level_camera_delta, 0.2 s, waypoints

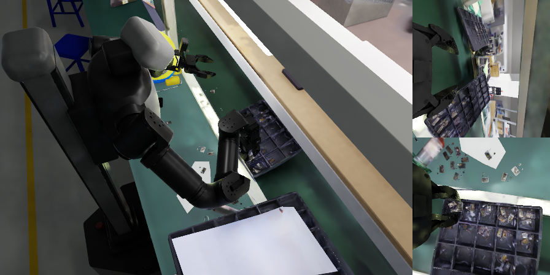R 198 1084 760, 17 98 9, 83 -19 52, 30. L 49 950 1216, 96 26 9, 9 2 -100, 92. Camera 1175, 0 78 63, 100 0 0

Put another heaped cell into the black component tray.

R511511519502508496490
